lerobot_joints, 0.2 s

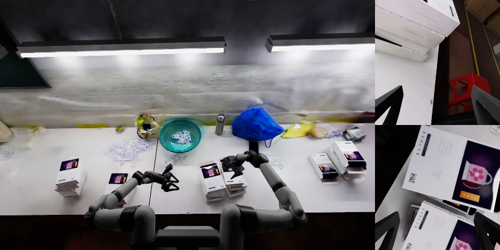R joints -30 70 -27 -105 11 -17 -88, 408 -233 267, -21 47 -86, 88 47 4, 83. L joints -29 62 -49 -105 51 20 -62, 360 76 200, -18 -90 -39, -82 -8 56, 75. Camera -90 -18 1289, 65 2 -76, 0 -100 -3
{"right_j1.pos": -29.6, "right_j2.pos": 69.9, "right_j3.pos": -26.9, "right_j4.pos": -104.6, "right_j5.pos": 10.6, "right_j6.pos": -17.1, "right_j7.pos": -87.8, "right_grip.pos": 93, "left_j1.pos": -29.4, "left_j2.pos": 61.5, "left_j3.pos": -49.1, "left_j4.pos": -105.3, "left_j5.pos": 51.0, "left_j6.pos": 19.9, "left_j7.pos": -61.7, "left_grip.pos": 84}

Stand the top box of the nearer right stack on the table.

{"right_j1.pos": -30.5, "right_j2.pos": 65.8, "right_j3.pos": -29.5, "right_j4.pos": -96.9, "right_j5.pos": 16.0, "right_j6.pos": -10.4, "right_j7.pos": -84.5, "right_grip.pos": 94, "left_j1.pos": -26.4, "left_j2.pos": 51.4, "left_j3.pos": -47.2, "left_j4.pos": -97.0, "left_j5.pos": 68.8, "left_j6.pos": 32.2, "left_j7.pos": -59.8, "left_grip.pos": 84}
